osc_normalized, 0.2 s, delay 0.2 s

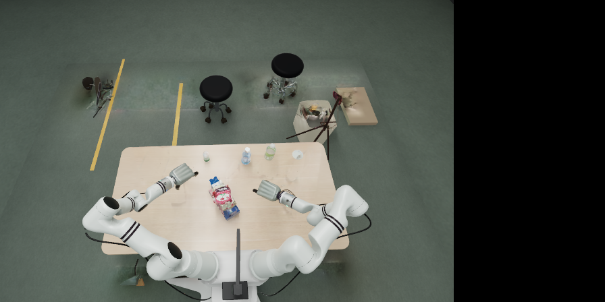R 343 -191 227, 0 -2 -100, 45 90 -2, 97, tips -28 76 134, -32 163 131, -37 89 85, -45 91 64, -61 91 54. L 390 221 297, -1 0 -100, 65 -76 -1, 97, tips -5 74 135, 5 162 136, 16 87 86, 30 90 69, 47 90 62. Camera -90 31 1440, 50 -2 -87, -2 -100 0

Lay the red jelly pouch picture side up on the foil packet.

[-0.013, -0.092, -0.002, 0.008, -0.009, -0.072, -1.00, 0.000, 0.000, 0.000, 0.000, 0.000, 0.000, 0.000, 0.000, 0.000, 0.000, 0.000, 0.000, 0.000, 0.000, 0.000, 0.000, 0.000, 0.000, 0.000, 0.000, 0.000, -0.97, 0.000, 0.000, 0.000, 0.000, 0.000, 0.000, 0.000, 0.000, 0.000, 0.000, 0.000, 0.000, 0.000, 0.000, 0.000]
